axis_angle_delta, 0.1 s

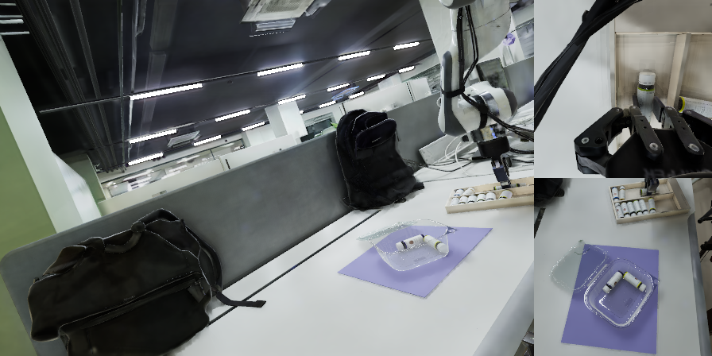R 406 -474 21, -1 0 -100, -25 97 0, 22. Camera 37 565 372, 87 -50 -5, -48 -80 -36

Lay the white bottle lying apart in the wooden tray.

position: 0.1 -0.2 -0.2; rotation: 0.10 -0.62 0.78 0.7; gripper: 0.0
